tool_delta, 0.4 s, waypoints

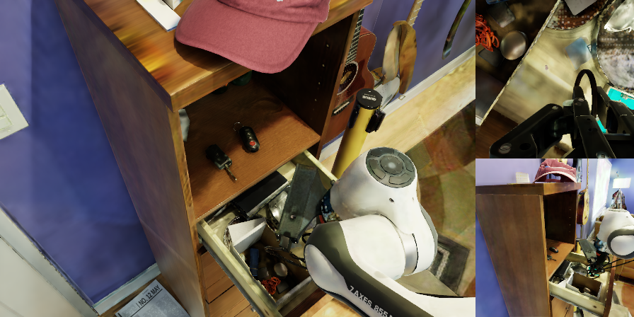R 166 828 370, -12 98 13, 32 -8 94, 13. Camera 764, 1 83 56, 100 -1 0

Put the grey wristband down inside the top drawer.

R490497520498498504487
